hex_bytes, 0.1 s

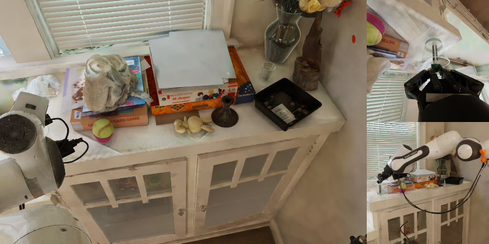R -444 632 482, -44 70 57, -79 0 -61, 19. Camera 757, 0 78 63, 100 0 0

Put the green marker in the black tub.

77D80175D800800800FEB
